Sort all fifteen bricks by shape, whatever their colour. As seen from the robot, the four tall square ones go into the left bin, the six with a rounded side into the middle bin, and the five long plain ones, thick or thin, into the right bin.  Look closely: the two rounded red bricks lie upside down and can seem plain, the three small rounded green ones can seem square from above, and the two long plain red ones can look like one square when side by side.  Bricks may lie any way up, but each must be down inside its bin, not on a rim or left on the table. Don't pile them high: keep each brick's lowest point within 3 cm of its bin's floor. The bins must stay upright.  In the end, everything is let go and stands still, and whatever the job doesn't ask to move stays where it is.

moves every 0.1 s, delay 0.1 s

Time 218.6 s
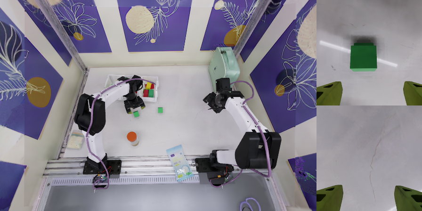C560 R575691359500591541571528436050 L465707357510599495591493541060

L493483500506501504500
L493483500506501504500
L493484500505501504500
L494490499503501503500
L495497498
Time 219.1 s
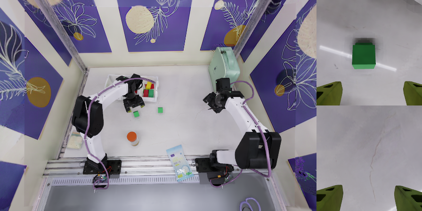C560 R575691359500591541571528436050 L464702358508600501591492540060

L497501496
L498501496
L499501496
L500501497
L500501498
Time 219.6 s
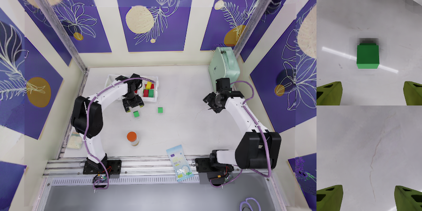C560 R575691359500591541571528436050 L463702357506600502591494540060

hold
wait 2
L501511502501501501500
L502522505502502501500
L502530506503503501500
L503534511504503501500
